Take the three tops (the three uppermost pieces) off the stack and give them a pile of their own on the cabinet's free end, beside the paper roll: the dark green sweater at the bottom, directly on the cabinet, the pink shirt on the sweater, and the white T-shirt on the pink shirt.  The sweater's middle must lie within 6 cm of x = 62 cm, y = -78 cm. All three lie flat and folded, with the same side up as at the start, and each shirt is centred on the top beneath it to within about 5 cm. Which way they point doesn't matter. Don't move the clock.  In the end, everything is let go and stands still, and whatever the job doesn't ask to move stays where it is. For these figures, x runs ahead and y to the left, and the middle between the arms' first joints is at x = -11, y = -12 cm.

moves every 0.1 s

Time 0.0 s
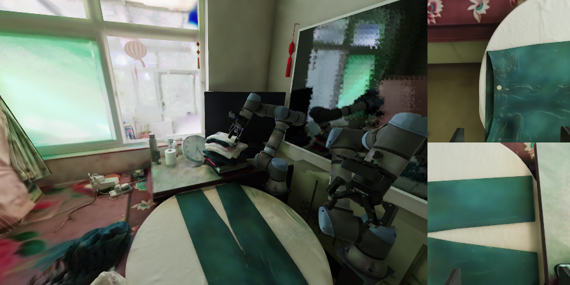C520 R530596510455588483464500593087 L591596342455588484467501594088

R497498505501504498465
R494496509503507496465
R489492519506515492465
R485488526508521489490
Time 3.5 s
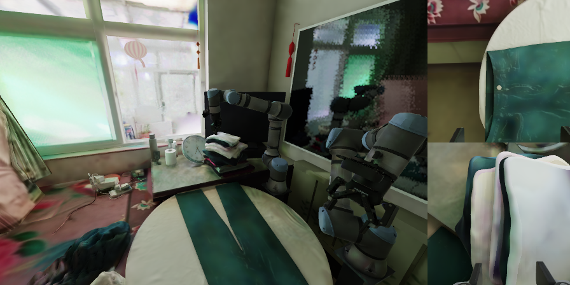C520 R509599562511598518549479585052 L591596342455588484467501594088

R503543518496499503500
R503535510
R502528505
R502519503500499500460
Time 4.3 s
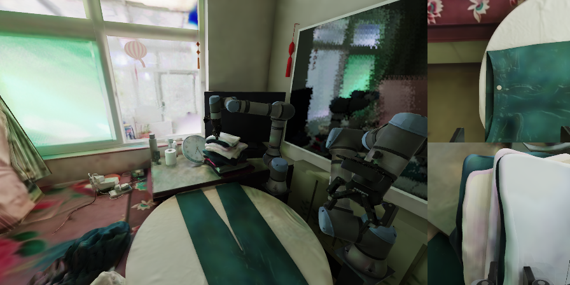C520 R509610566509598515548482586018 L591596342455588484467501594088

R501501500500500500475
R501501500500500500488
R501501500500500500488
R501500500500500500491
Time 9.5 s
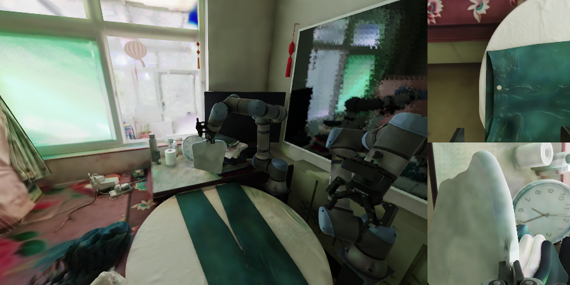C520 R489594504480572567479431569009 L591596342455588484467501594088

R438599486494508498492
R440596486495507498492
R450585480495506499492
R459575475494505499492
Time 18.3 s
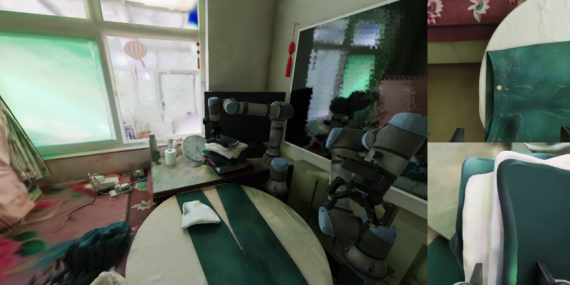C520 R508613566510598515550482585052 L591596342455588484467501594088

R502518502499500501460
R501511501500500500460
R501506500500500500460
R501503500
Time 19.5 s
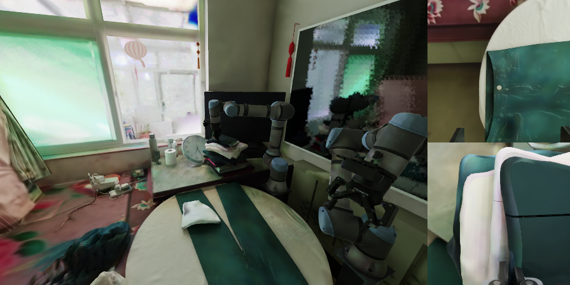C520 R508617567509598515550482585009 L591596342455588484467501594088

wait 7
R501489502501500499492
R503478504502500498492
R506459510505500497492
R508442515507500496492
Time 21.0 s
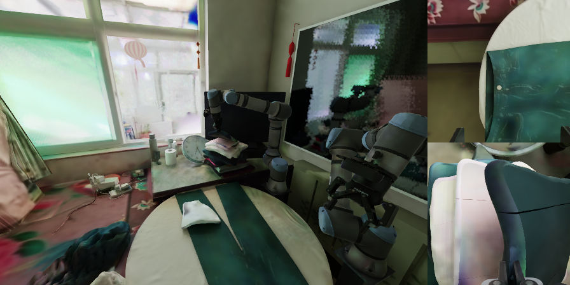C520 R513595575518594529548466581009 L591596342455588484467501594088

R526422544521500488492
R523423540519499489492
R514431529515499492492
R505438519512499494492
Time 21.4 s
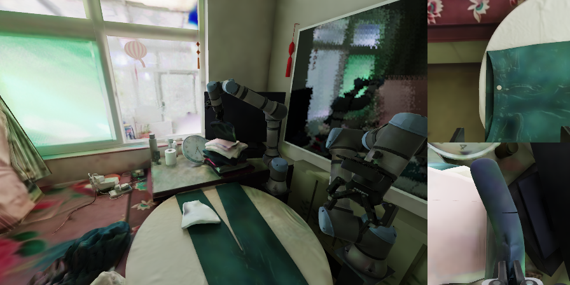C520 R518577585526586543544449574009 L591596342455588484467501594088

R488451506509496496491
R473460497508493497491
R451472486508483497491
R432480477509474498491
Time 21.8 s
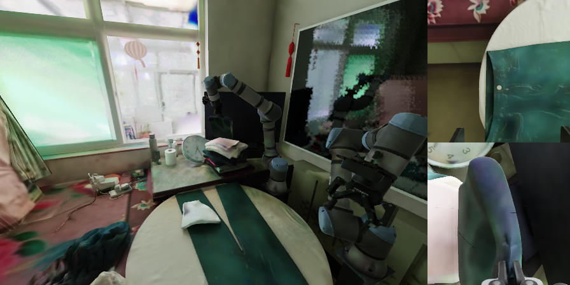C520 R513566585526582551537443573009 L591596342455588484467501594088

R414488468509468498491
R402494462509464499491
R394499458509463499491
R390502456509462499491
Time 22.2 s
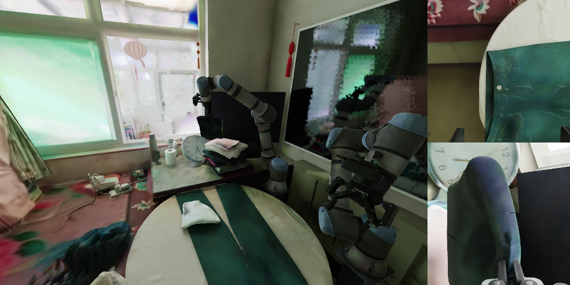C520 R490565577511577562515437576009 L591596342455588484467501594088

R388510458510461499491
R387517460510460499491
R389530467507465500491
R392543473505470499491
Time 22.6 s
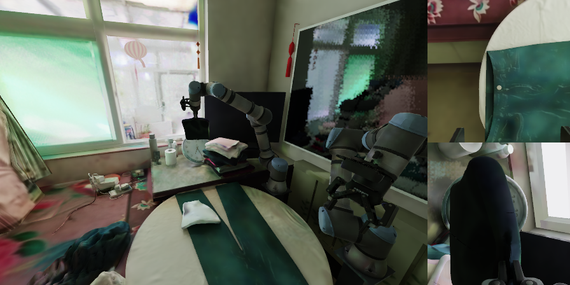C520 R463569568491573568490431572009 L591596342455588484467501594088

R399557483502476499491
R404568490500480499491
R410577498499483499491
R414582503498484499491
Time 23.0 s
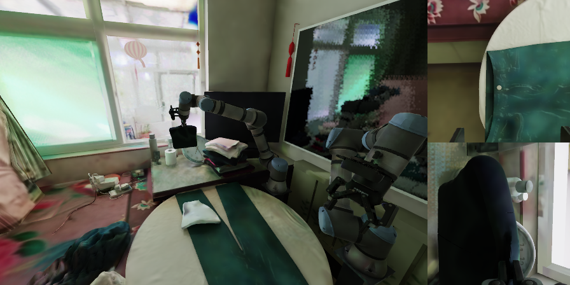C520 R439584565479572566477431569009 L591596342455588484467501594088

R418587507497485499491
R421589511497485499491
R430590516497488499491
R437590520497491499491
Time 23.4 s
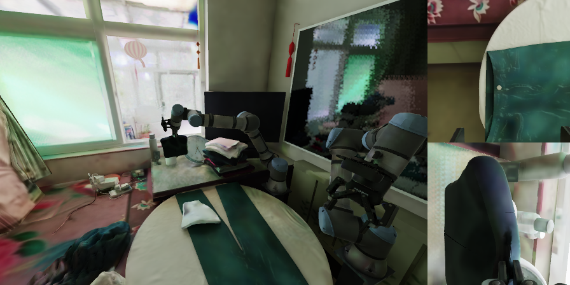C520 R420605567472574561468433567009 L591596342455588484467501594088

R449587524497495499491
R459584527497497499491
R472574519497499499491
R483565511496499499491
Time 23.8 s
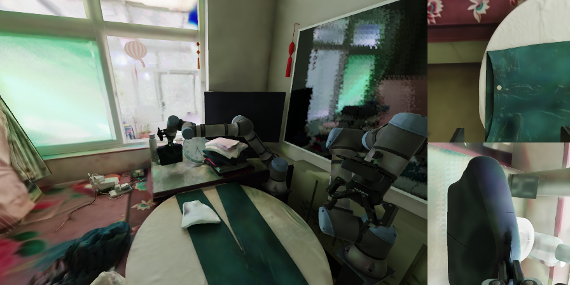C520 R410625572471576558465435567009 L591596342455588484467501594088

R498551491495500498491
R509541475494500497491
R520532459493500496491
R526526447492500496491
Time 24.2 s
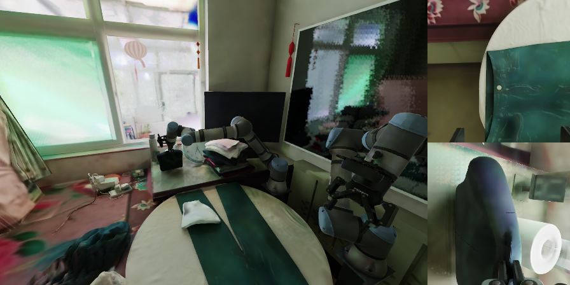C520 R411637568473579554463439570009 L591596342455588484467501594088

R531521441490500496491
R533521438489500495491
R533524438489500495491
R533528438489500494491
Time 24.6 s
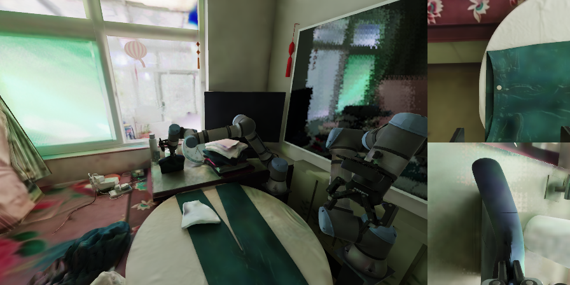C520 R418643554476585547461447575009 L591596342455588484467501594088

R532533440489500494491
R531537442488500494491
R529542446488500494491
R528547449487500494491
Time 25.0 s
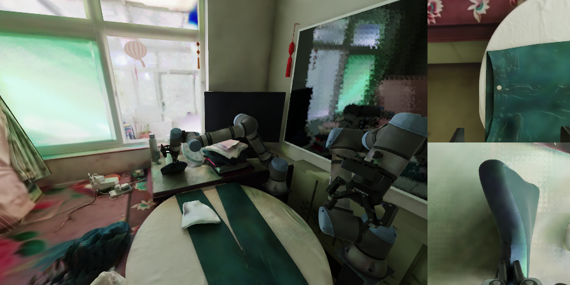C520 R425652540481590539458457580009 L591596342455588484467501594088

R525551454487500494491
R522554458488500494491
R518553466491500496492
R515553472493500497492
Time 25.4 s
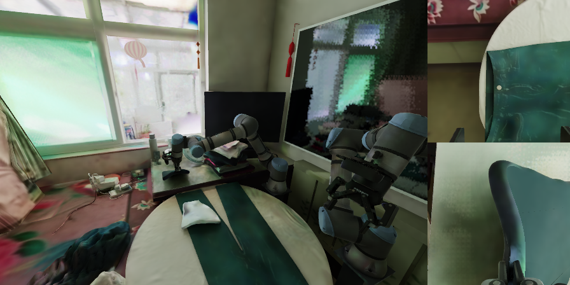C520 R431665530485594530457466584009 L591596342455588484467501594088

R511549479496500498492
R509543483
R506531489499500499520
R504520493499500500520
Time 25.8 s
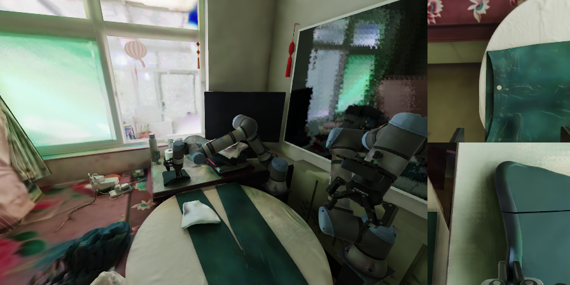C520 R433675526486595528456469584009 L591596342455588484467501594088

R502511496500500500520
R501506497500500500520
R501503498500500500513
hold
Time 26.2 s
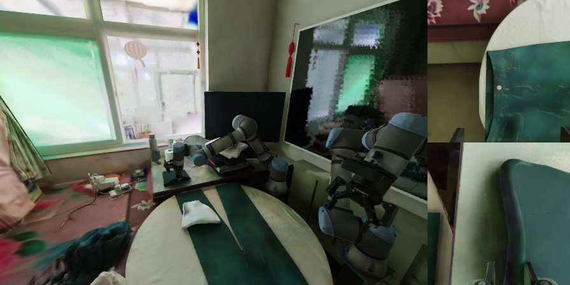C520 R433677525486595528456469585029 L591596342455588484467501594088

hold
hold
hold
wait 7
R501488497500500500523
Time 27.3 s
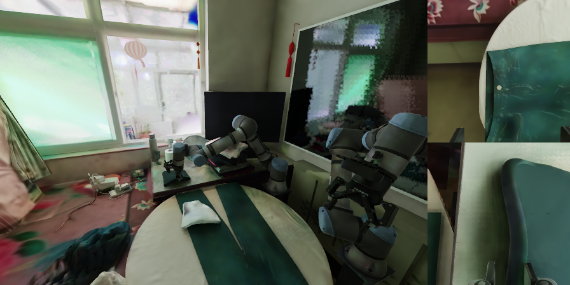C520 R433677525487595528456469585029 L591596342455588484467501594088

R503477494500500500523
R508457491500500500523
R512439488500501501523
R524425497501510501512
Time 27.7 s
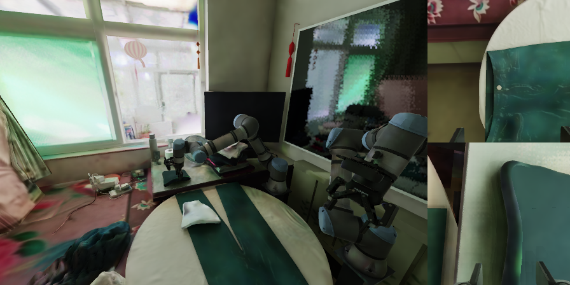C520 R435669523487595528457469585052 L591596342455588484467501594088

R534415506502518501500
R544409516503526501500
R551407524504531501500
R557407529504533502500
